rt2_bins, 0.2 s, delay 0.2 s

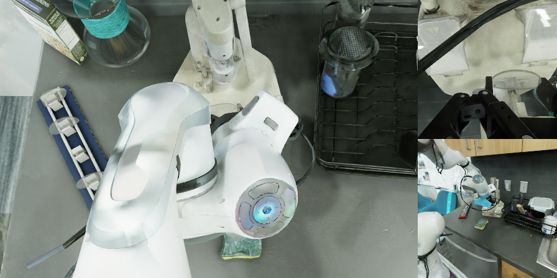R 619 54 121, 61 21 -77, -17 98 13, 57. Camera 323 -10 888, 31 11 -95, 3 -99 -10

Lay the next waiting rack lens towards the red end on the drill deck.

0 133 130 123 126 127 130 205
